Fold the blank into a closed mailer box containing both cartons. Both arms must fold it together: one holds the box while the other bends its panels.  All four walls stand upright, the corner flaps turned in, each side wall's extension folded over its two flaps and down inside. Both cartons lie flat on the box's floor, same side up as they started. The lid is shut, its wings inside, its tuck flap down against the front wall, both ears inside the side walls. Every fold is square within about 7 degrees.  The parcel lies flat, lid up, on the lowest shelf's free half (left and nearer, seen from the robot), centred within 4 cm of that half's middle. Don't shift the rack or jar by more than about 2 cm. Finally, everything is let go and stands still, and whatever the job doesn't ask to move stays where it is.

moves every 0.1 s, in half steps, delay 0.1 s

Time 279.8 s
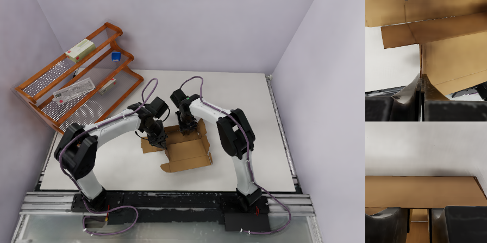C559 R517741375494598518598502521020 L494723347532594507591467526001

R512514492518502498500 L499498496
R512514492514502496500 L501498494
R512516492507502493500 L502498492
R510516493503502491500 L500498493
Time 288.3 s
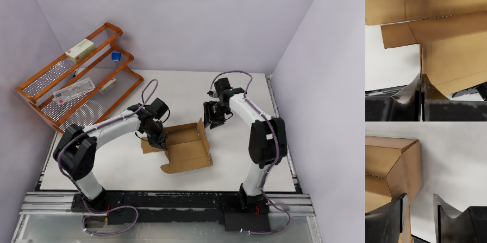C559 R540724375463592515592534517036 L494723346532594507591467526001

R462516489503498512500 L499502498
R466522489503498508500
R469526489503498508500
R469520489502500506500
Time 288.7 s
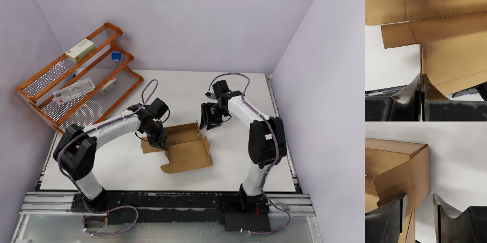C559 R537726374459590516591538518036 L494723346532594507591467526001

R471516488
R465508487
R467508486
R477510487
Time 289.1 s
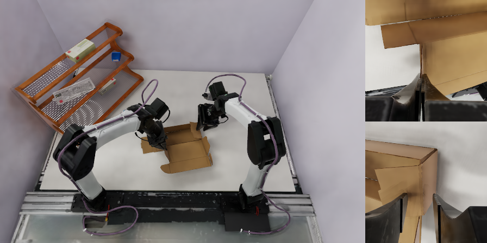C559 R533727374458589517590539519036 L494723346532594507591467526001

R488510489
R494512492
R496516491501500490500
R496520491503500476500
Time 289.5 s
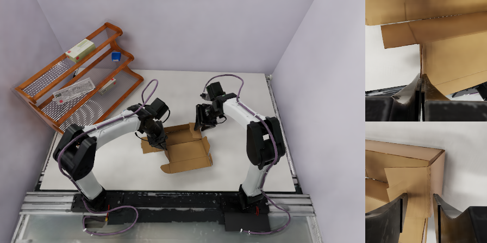C559 R531727374457589517590540518036 L494723346532594507591467526001

R498524489506500465500
R500524493507502460500
R507522496506504458494
R508520497506504458494
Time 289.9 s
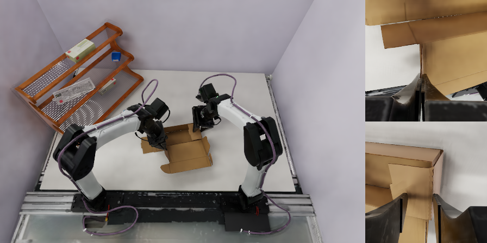C559 R530729373470593520594526521035 L494723346532594507591467526001

R509520496506504455493
R507520496507504457500
R506516494505504468500
R506512494501504480500
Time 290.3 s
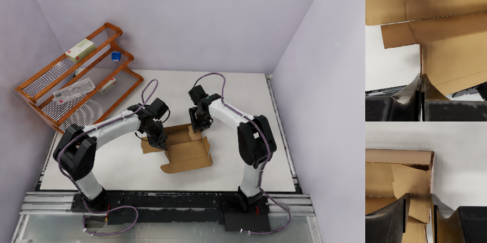C559 R530731373489597524597505523029 L494723346532594507591467526001

R506506494499504491500
R503504493498504494500
R503504493499504496500
R503504493
